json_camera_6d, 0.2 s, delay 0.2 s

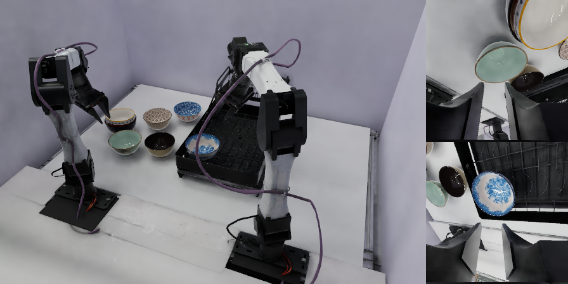R 33 -94 1072, -18 45 87, 76 63 -17, 29. L -401 -90 1239, 17 69 70, 66 -61 44, 30. Camera 820, 0 -80 -60
{"right": {"position": [0.033, -0.094, 1.072], "rotation": [0.629, -0.630, 0.456, 0.755, 0.634, -0.167], "gripper": 0.029}, "left": {"position": [-0.401, -0.090, 1.239], "rotation": [-0.734, -0.387, 0.559, 0.657, -0.613, 0.439], "gripper": 0.030}}

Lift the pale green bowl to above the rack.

{"right": {"position": [0.033, -0.094, 1.072], "rotation": [0.629, -0.631, 0.455, 0.755, 0.634, -0.165], "gripper": 0.030}, "left": {"position": [-0.399, -0.031, 1.220], "rotation": [-0.488, -0.522, 0.699, 0.822, -0.544, 0.167], "gripper": 0.030}}
